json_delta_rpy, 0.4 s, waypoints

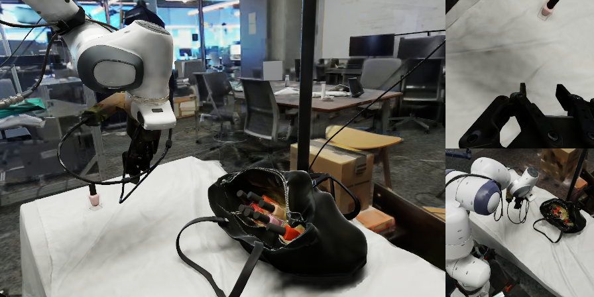R 522 218 139, -8 31 -95, 73 66 15, 50. Camera 319 -477 421, 51 80 -31, 84 -55 -4

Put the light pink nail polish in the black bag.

{"arm": {"position": {"x": -80.4, "y": 144.5, "z": -33.7}, "rotation": {"roll": 7.9, "pitch": 18.7, "yaw": -23.2}}}
